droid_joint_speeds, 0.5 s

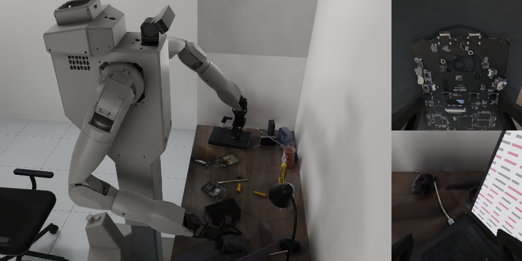R joints 26 -3 -1 97 -4 -1 0, 452 -246 115, 94 -1 -35, -1 -100 0, 89. L joints 45 64 -92 -58 -108 -40 -18, 449 619 47, 0 -1 -100, 18 98 -1, 78. Torso joints -114. Base. Camera 375 -1240 1334, -8 82 -56, 100 10 0

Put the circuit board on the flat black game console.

[0.00, 0.00, 0.00, 0.00, 0.00, 0.00, 0.00, 0.01, 0.01, 0.04, 0.00, -0.11, 0.00, -0.05, 0.05, 0.04, 0.000, 0.000, 0.000, 0.000]
